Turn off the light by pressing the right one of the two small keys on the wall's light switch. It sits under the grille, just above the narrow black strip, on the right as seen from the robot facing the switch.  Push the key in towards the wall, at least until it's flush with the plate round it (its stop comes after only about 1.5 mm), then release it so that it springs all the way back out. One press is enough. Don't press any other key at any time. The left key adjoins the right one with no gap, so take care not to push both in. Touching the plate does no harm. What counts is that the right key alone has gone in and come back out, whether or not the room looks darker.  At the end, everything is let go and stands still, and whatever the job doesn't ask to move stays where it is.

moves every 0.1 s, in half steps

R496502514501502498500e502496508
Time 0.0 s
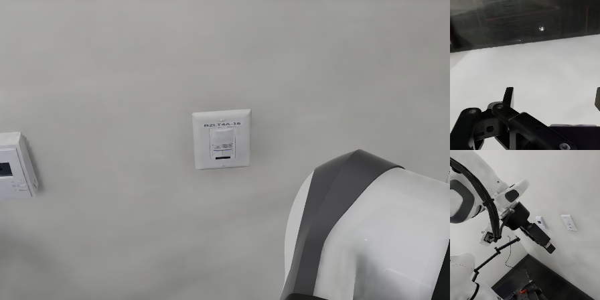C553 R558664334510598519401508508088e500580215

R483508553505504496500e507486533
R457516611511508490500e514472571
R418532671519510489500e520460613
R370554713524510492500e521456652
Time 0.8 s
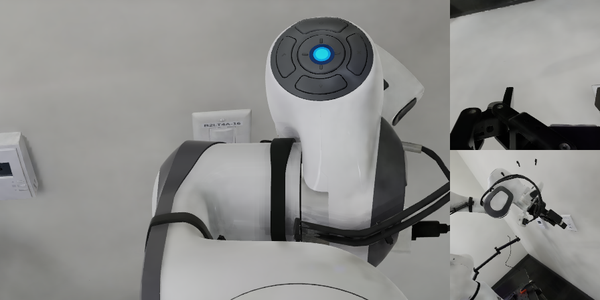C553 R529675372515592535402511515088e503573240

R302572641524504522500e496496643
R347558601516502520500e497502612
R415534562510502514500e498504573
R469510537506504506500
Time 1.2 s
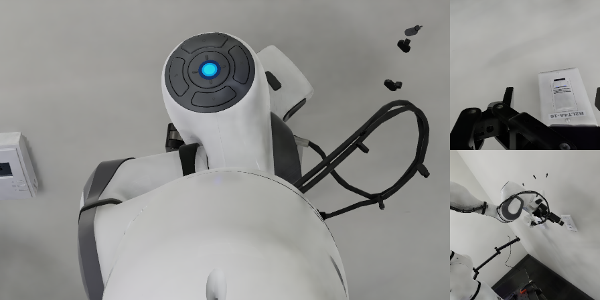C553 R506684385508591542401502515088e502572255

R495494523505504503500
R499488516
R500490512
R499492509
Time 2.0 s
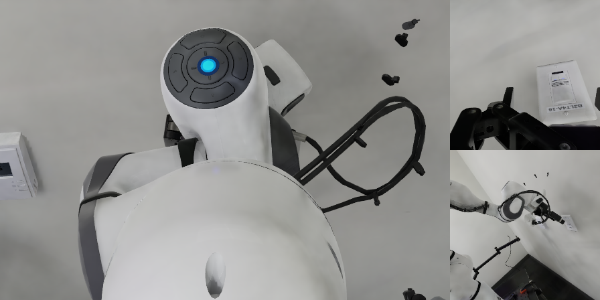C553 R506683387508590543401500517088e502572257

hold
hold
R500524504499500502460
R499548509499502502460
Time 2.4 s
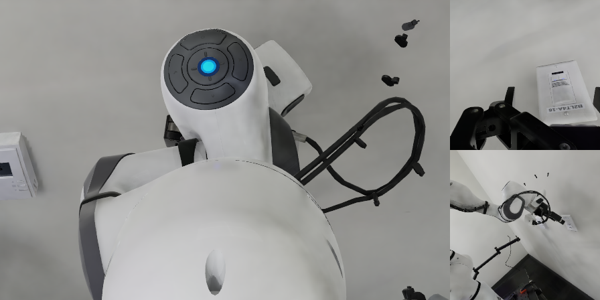C553 R506684387507590544401500517081e502573258

R496572517500502500460
R498586522500502500460
R498570518498500499460
R499560523498500499460
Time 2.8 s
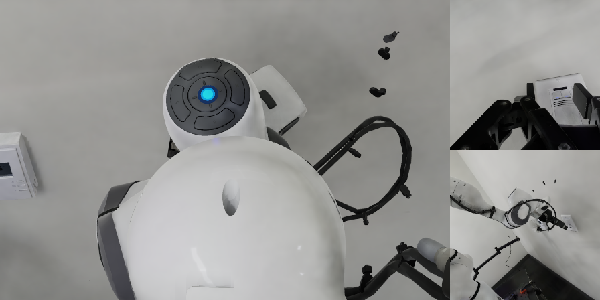C553 R505695389507590543402499519042e503574267

R500546529499500497460
R500534529501500498462
R501528532501500498472
R503522533501498498481
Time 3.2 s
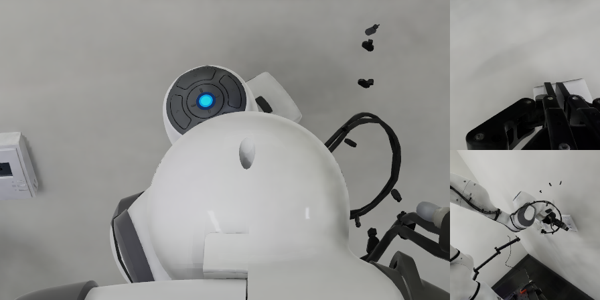C553 R504700393507590543402499519005e505576274

R503516533499498497491
R504510527
R505506522
R505502518
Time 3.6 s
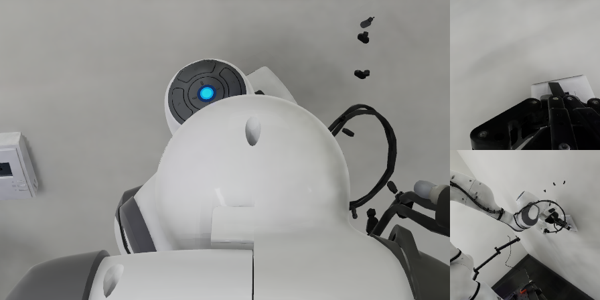C553 R504702397507590543402498519000e505578278

R505500515
R504500512
R505500510
R503500509
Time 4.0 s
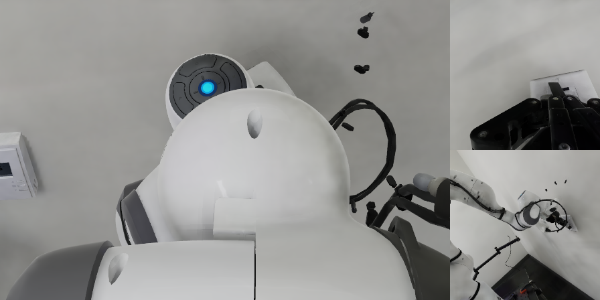C553 R504702399507590544402498519000e506578280

R503502509
R503502509
R503500507
R503500507
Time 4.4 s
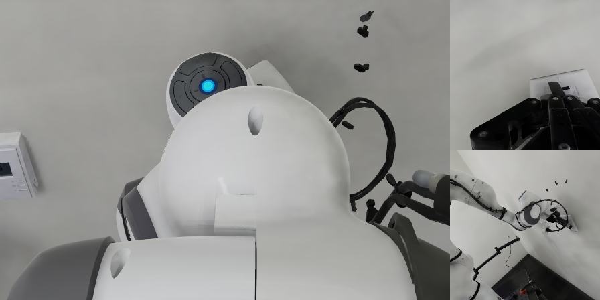C553 R504702399507590544402498519000e506578280

R503498507
R503498507
R503498507
R503498507
R503498507
R503498507
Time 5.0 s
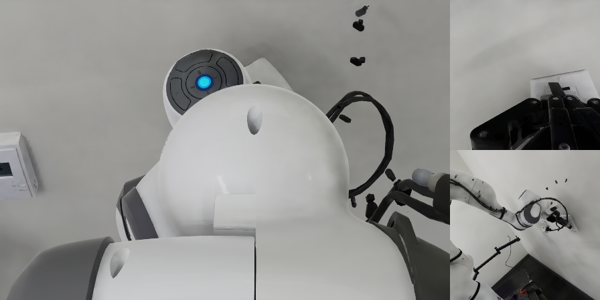C553 R504702399508590543402500518000e506578280

R503498507
R501498506
R501498506
R501498506
R501498506
R503498495
R504498483
R506486461
R507474438
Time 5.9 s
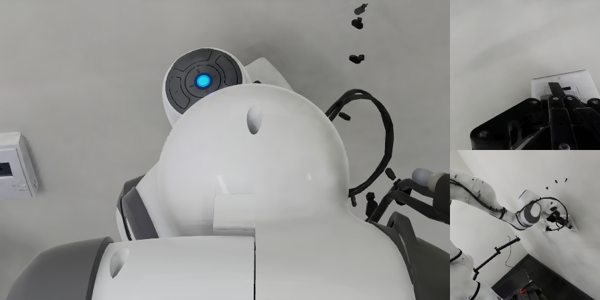C553 R504702399508590542402500518000e505578279

R506446416502500501540
R508418396502500501540
R507398393500498500540
R505392392498498499540
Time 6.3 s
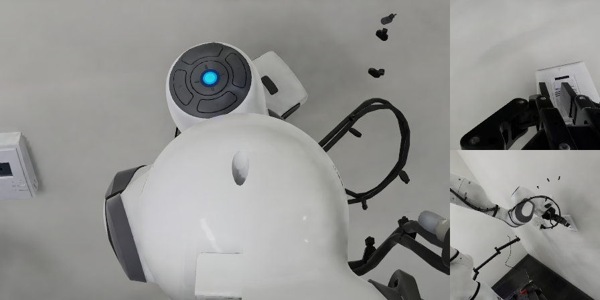C553 R506691394508589544402499520025e504575269

R500422407497498498540
R499458423497498498540
R500492438496496500540
R500512448494496501540
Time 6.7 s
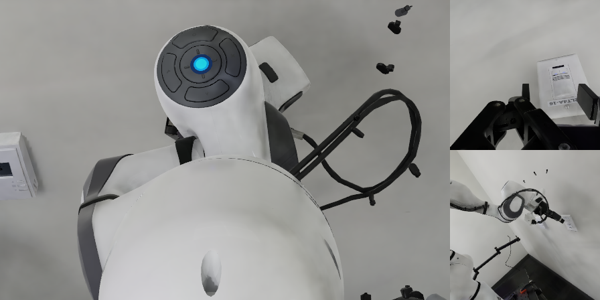C553 R506682388509589545402500520061e502572257

R500516455494496501532
R500514460494496501523
R499508464497498501514
R500502474498498499505
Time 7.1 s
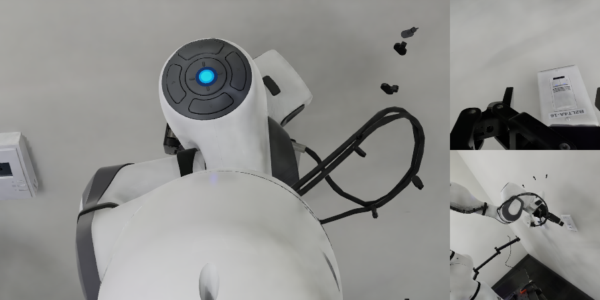C553 R506684384508590543402500519088e502572255

R499496483
R500496493
hold
R500500504
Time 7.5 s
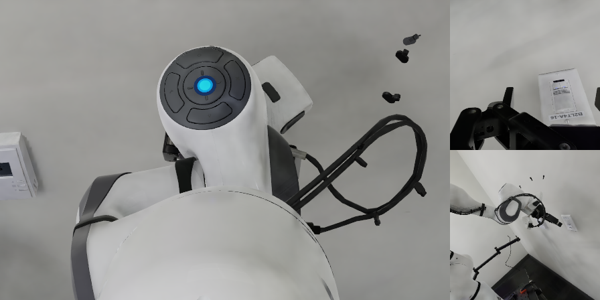C553 R506683382508590543402500518088e501572253

R498502506
R498502506
R498502506
R500502507
R500502507
R500502507
R500502507
R500502507
R498502506
R500502504
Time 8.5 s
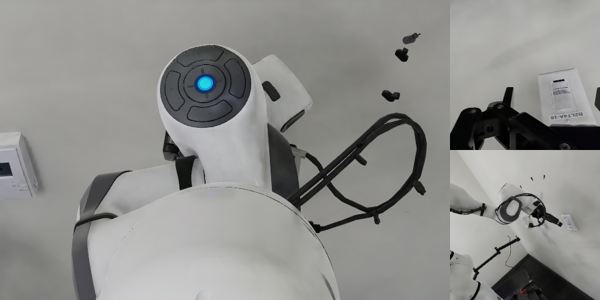C553 R506684383508590543402500518088e502572253

hold
hold
hold
hold
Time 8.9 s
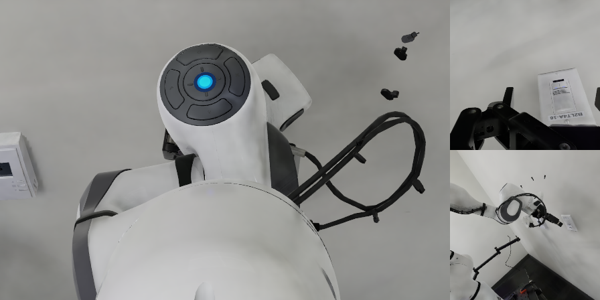C553 R505684383508590543402500518088e502572254

hold
hold
hold
hold
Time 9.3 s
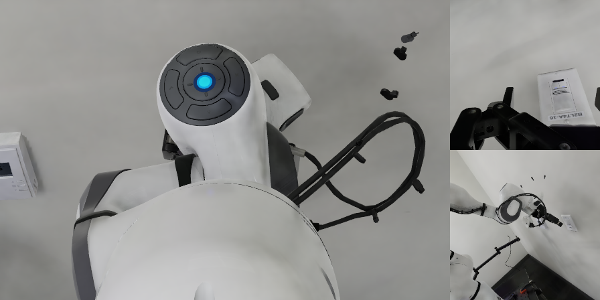C553 R505684383508590543402500518088e502572254

done
